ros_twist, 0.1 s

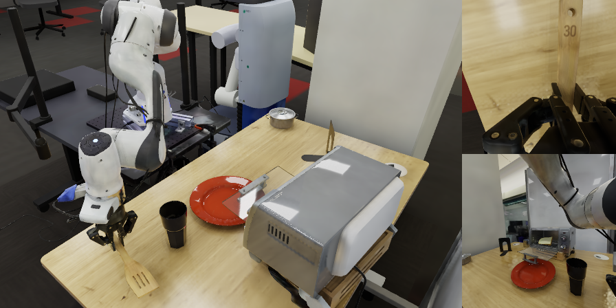R 411 -552 59, -7 1 -100, 27 96 -1, 21. Camera 1080 -918 808, -50 67 -55, 80 59 -1

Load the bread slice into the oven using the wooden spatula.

twist: {linear: {x: -0.002, y: 0.002, z: -0.063}, angular: {x: 0.00, y: 0.00, z: 0.00}}
gripper: {position: 0.000}
